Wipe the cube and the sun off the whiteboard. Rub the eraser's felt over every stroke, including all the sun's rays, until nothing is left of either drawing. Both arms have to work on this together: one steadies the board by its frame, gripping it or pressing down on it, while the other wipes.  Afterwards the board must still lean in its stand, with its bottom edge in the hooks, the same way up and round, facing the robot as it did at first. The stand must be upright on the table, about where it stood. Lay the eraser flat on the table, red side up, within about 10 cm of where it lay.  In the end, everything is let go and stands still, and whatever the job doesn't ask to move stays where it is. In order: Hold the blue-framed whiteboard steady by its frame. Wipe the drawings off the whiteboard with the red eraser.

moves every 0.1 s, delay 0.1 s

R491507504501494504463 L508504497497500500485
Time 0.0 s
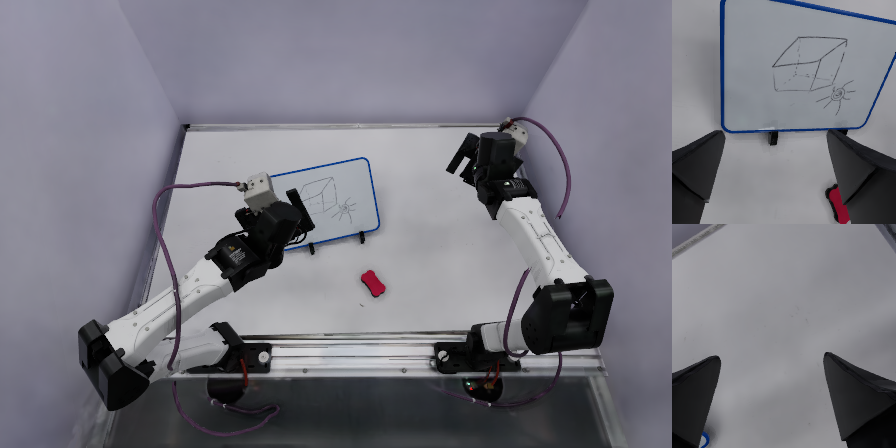C560 R587684394525554581589520459087 L470683361497547588593468520086

R482513507502488507463 L516507494494499499485
R475519510503482511473 L526512489489499499489
R472518513504478513500 L533510487487497498500
R471514515506476514500 L533506487486495496500
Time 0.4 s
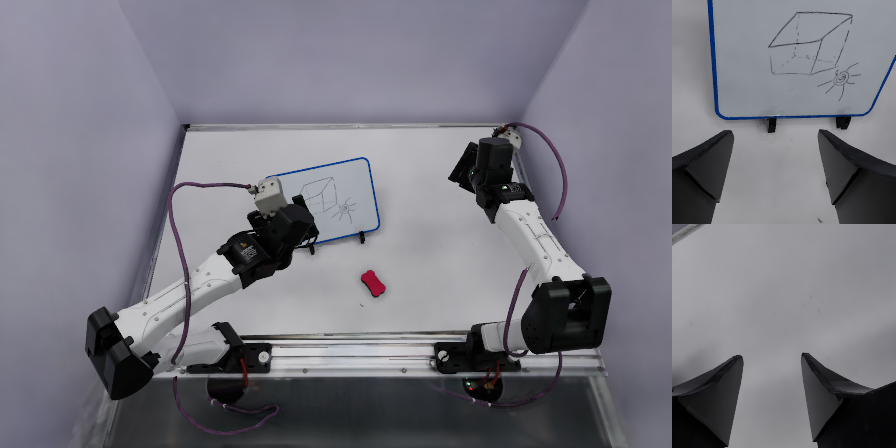C560 R583690394514556582591526467050 L475688358498554584593471521072

R470511515507475515500 L531507486485494496500
R468508514508474515500 L527509485483494496500
R468506513509473515500 L527510484482494496500
R468505513509473515500 L527510483481495496500
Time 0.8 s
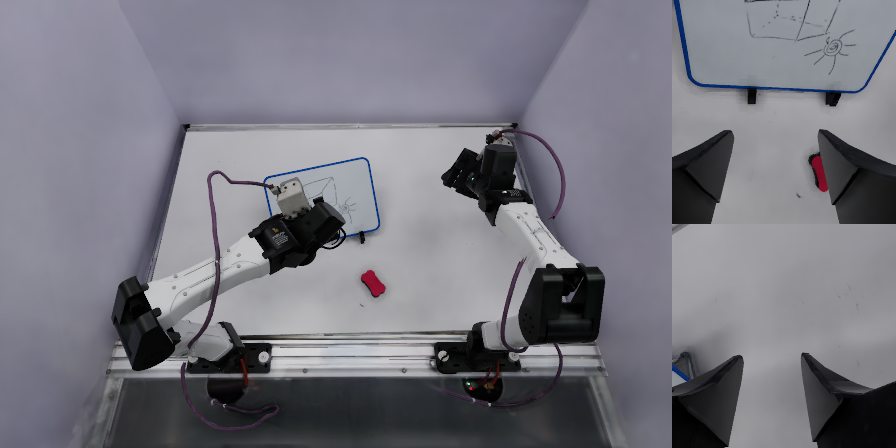C560 R577697397490556582591539485050 L486692355496567574592473529072

R469504511510473515500 L527511483481496497500
R469502510510472515500 L526512482480496497500
R469501508510472515500 L526512482480496497500
R468499508510472516500 L526512481480497497500
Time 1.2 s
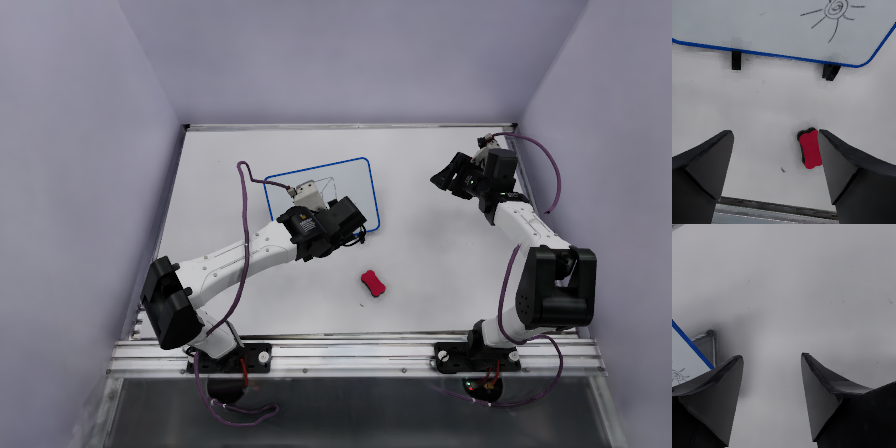C560 R570703400461549578583555507050 L495698351495581559590478538072

R468498506510472516500 L526512481480497497500
R468497506510472516500 L526512481480497497500
R469494505510472516500 L527513481480497497500
R468490506511473516500 L527514481479497497500
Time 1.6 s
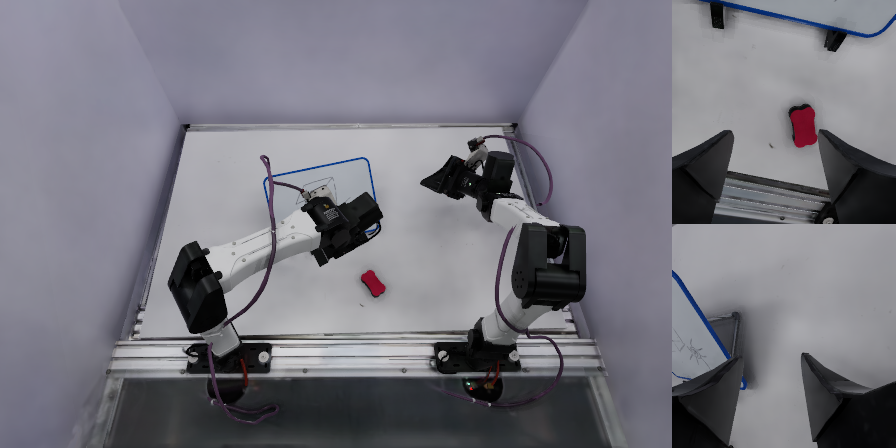C560 R564708401441541570572565523050 L502702348495589545588483544072

R469485508512473516500 L527515480479498497500
R469481509513473517500 L527516480479498497500
R468481508512473517500 L527517480479498498500
R465483506511473517500 L527520480479497498500
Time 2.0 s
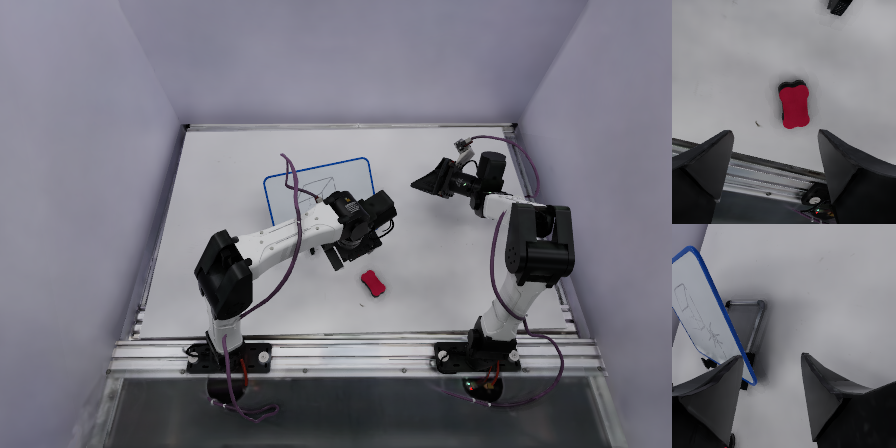C560 R556711403422527557555573540050 L511709344497596527587489548072

R462484504510472517500 L528523480479497498500
R461483502509473516500 L524525481481498498500
R464482501509475514500 L520523483483498498500
R470482499508479512500 L517518486487498498500
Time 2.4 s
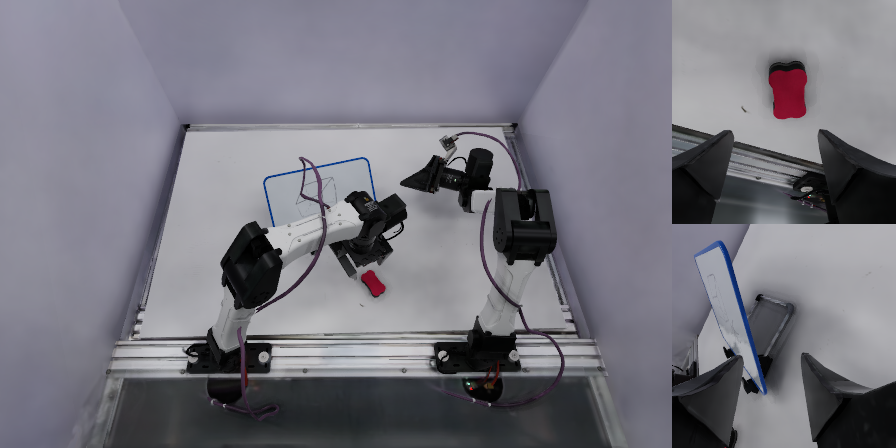C560 R547712406409512540533578553050 L518718340497600508585498552072

R478481498507484508500 L514508492491499497500
R481483499506488506500 L512504496495499497500
R482484499505491504500 L510502498498499497500
R482487502504493503500 L508503499
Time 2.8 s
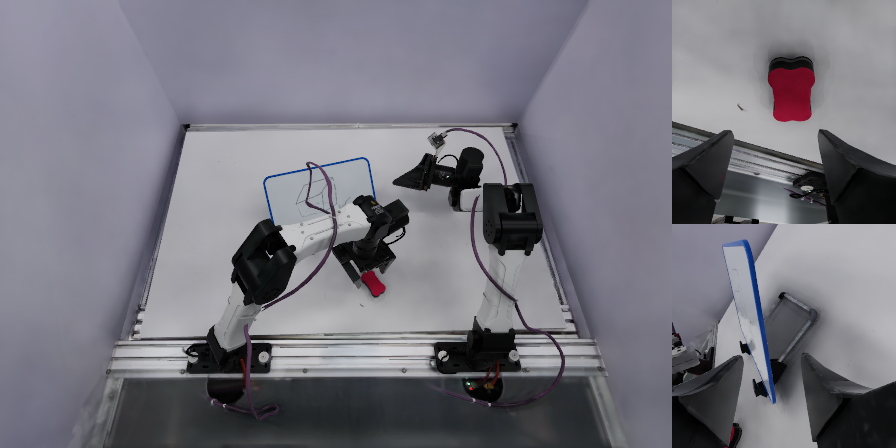C560 R541710406404503528519578560050 L521723337497600500585503553072

R482491501503494502500 L506505499
R483493502502495502500 L504507498
R485493502502495502500 L502509496
R485494503502496502500 L501511495
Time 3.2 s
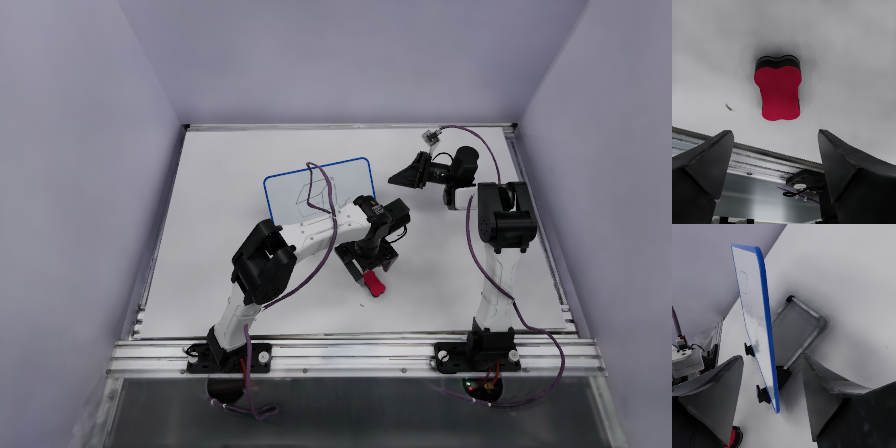C560 R537709406403500524515577562050 L523724338501600501584499553072

R486494503502496502500 L499512494497500502500
R489493502502497501500 L499509493497501502500
R491493502502497501500 L498507493498501502500
R494493502 L498505494
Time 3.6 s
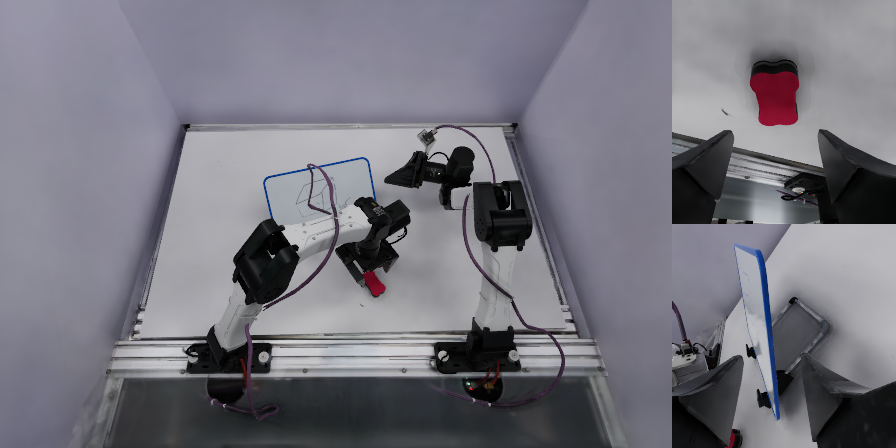C560 R535709406402499522513577562050 L523725339501600501584499554072

R494493502 L498505493498501502500
R494494502 L498504493498501502500
R494495502 L498504494
R495496501 L498503496
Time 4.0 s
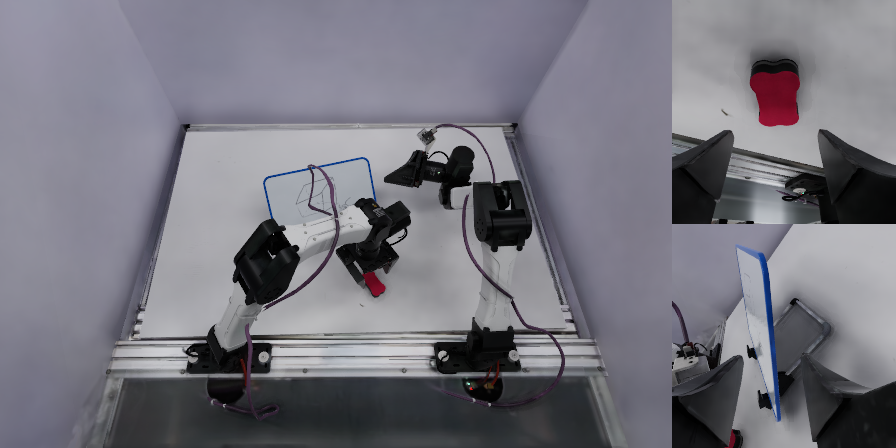C560 R535708407402498521513576563050 L524726338500600501585499553072

R496498500 L497502497
L497501498
L497500498
L498499499
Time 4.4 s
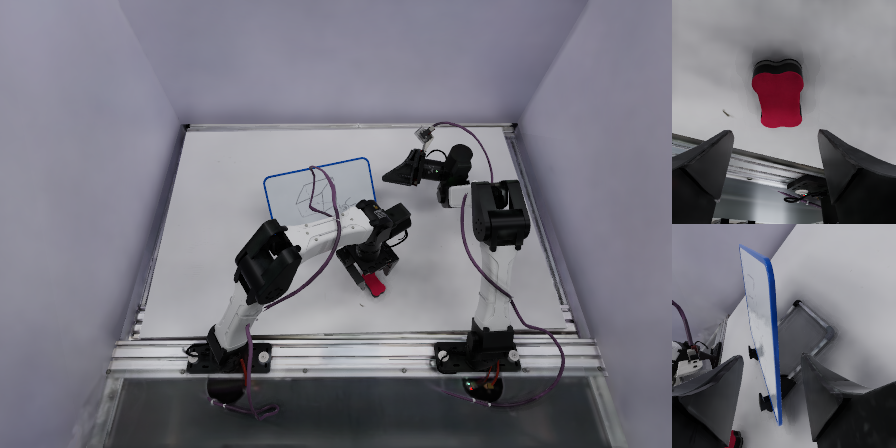C560 R534707407402498520511576564050 L523727337500600500585500553072

L498499499
hold
hold
hold
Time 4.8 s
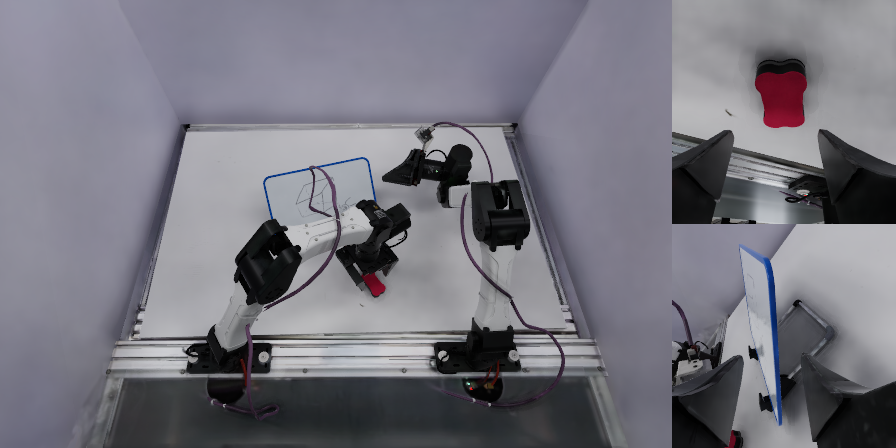C560 R534707407402498520511576564050 L523727337499600499585501553072

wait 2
R491498503 L501506503500498500500
R484497506 L502511505500497500500
R482497506 L503513506500496500500
R481500506 L504515507500497499500
R484503506 L505515507501497498500
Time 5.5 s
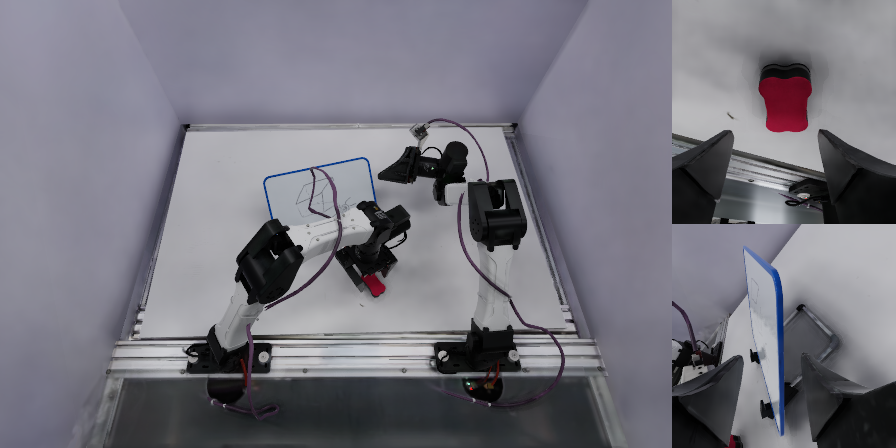C560 R529705407401497517509575566050 L522729336497600498584504554072

R487504508498503500500 L505513507501498498500
R489503508499503500500 L506511507502498498500
R491503507499503500500 L506509508502498498500
R492502507499503500478 L505509507502498498483
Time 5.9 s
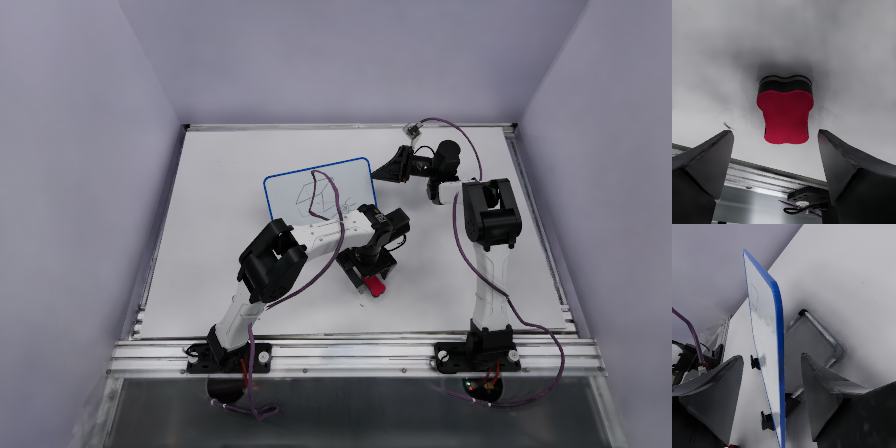C560 R525706408401497517509575565050 L523732336497600498584504555072

R492502506499503500478 L504509507501498498483
R491502507499503500484 L504510507501498498488
R492502506 L504510506
R494502505 L504508506
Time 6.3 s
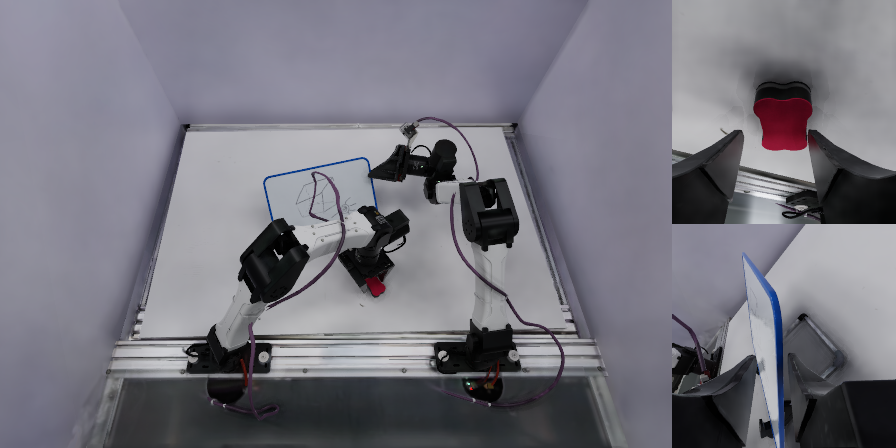C560 R523706409401497517509575565028 L523734336497600498584503555055

R497503504 L504505506
R499503504 L504503507
R500503504 L504503507
R500503504 L504503506
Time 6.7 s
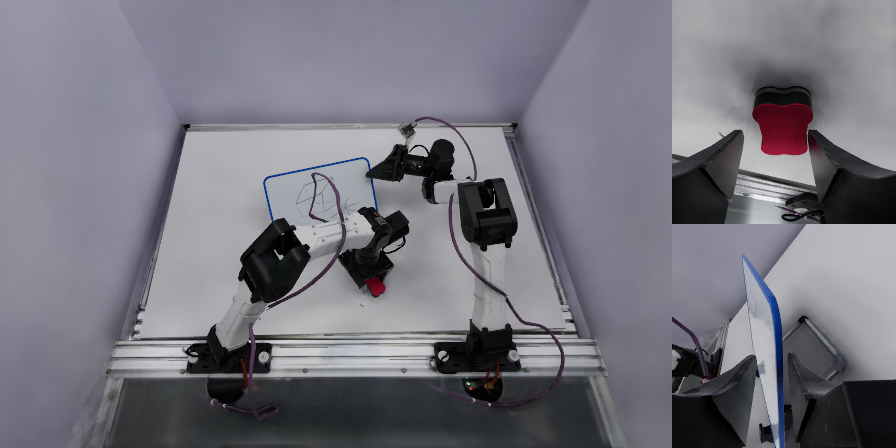C560 R522706409402497517509576565028 L523735337498600498583503555055

R500503503 L503502506
R500502502 L502501505
L501500503
hold
